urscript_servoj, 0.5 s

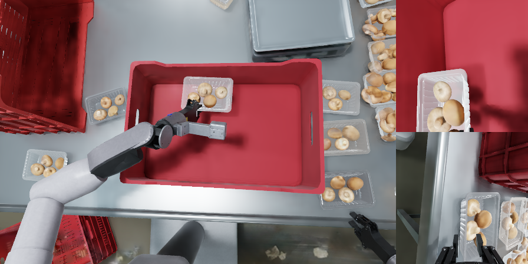R joints -60 43 62 -81 -16 -64 52, 180 -575 87, 57 29 -77, 79 9 61, 27. L joints -58 11 72 -82 16 49 -47, 527 -100 116, 49 -33 -81, -84 6 -53, 7. Camera 304 -201 937, 17 12 -98, 2 -99 -12
servoj([-1.0456, 0.7473, 1.0803, -1.4193, -0.2801, -1.1214, 0.8999]) # right
rq_move(156) # right
servoj([-1.0050, 0.1965, 1.2572, -1.4287, 0.2792, 0.8625, -0.8270]) # left
rq_move(228) # left

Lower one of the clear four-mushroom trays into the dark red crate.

servoj([-1.0864, 0.7661, 1.0708, -1.4175, -0.3006, -1.1104, 0.8336]) # right
rq_move(159) # right
servoj([-0.9053, 0.0436, 1.2679, -1.2016, 0.3027, 0.8194, -0.6806]) # left
rq_move(238) # left
